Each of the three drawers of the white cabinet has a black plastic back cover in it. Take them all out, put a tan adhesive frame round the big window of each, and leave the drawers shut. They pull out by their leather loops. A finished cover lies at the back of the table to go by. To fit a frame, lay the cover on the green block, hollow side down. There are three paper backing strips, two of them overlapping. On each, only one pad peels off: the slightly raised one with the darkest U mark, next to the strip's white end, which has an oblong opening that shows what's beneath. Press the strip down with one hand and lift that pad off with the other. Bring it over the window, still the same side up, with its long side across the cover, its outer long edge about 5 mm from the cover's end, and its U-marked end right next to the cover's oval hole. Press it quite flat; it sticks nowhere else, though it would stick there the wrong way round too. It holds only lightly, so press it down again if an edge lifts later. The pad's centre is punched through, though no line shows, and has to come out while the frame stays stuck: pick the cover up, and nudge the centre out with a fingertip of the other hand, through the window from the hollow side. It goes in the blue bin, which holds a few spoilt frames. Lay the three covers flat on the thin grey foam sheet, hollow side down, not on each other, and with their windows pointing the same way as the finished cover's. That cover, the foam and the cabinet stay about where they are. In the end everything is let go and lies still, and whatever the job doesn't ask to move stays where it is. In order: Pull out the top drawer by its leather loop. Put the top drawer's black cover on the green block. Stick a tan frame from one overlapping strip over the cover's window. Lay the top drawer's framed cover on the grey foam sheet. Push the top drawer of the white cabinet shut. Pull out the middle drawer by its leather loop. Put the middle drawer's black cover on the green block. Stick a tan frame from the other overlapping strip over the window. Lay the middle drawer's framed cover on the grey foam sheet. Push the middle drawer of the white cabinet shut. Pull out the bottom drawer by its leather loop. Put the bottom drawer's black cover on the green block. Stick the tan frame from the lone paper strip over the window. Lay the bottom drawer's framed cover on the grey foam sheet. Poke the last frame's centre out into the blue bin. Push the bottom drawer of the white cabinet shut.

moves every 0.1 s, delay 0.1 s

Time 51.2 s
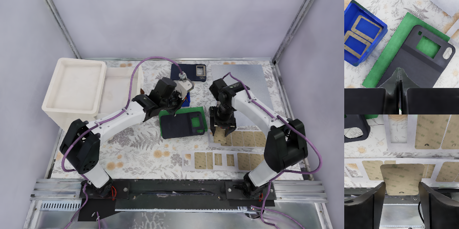C559 R546711352499600501600501496051 L504698380558563551564504423000

R473499526499495498500 L486493530493507505500
R478501521499496498500 L487494526494506504500
R479501522500496498500 L486496524494506504500
R479500522500495498500 L486497522493507505500
R474500528501494499500 L485495529493507505500
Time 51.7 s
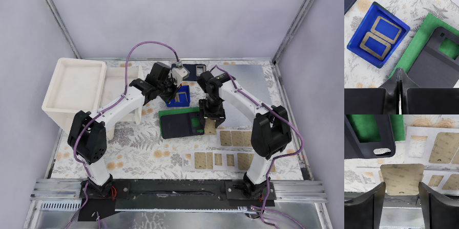C559 R536711362499600501600501502051 L498696392555568548563505422000

R478502522500494499500 L487495524494505504500
R482504518500494498500 L485497523493505504500
R486504514499494498500 L486498520492506504500
R486503515500494498500 L487496523492506503500
R487504513500495498500 L485497522492505503500
